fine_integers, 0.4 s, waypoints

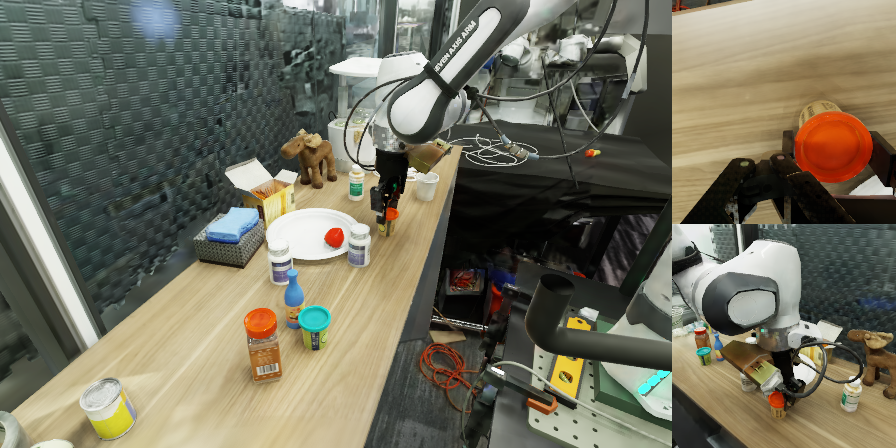R 513 -107 48, 0 0 -100, 4 100 0, 51. Camera 246 588 470, 43 -74 -52, -86 -50 0
51315,-10665,4779,627,31395,-2,5102

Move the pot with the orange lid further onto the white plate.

52487,-8894,11300,341,31430,11,1135
